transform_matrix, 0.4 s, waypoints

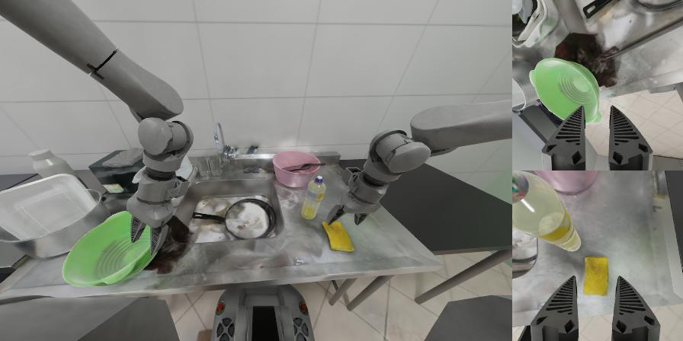R 241 -303 251, 17 -6 -98, -3 -100 5, 94. L 121 350 314, -20 41 -89, -37 -87 -32, 60. Base. Camera -110 25 718, 84 0 -55, 0 -100 -1
right matrix: 0.985 -0.026 0.169 0.241 -0.017 -0.998 -0.055 -0.303 0.170 0.052 -0.984 0.251; gripper: 0.094
left matrix: 0.907 -0.369 -0.202 0.121 -0.264 -0.872 0.411 0.350 -0.328 -0.320 -0.889 0.314; gripper: 0.060
base: 0.000 0.000 0.000

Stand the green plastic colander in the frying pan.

right matrix: 0.985 -0.026 0.169 0.241 -0.016 -0.998 -0.056 -0.303 0.170 0.052 -0.984 0.251; gripper: 0.095
left matrix: 0.914 -0.345 -0.214 0.114 -0.237 -0.881 0.409 0.368 -0.330 -0.323 -0.887 0.283; gripper: 0.054
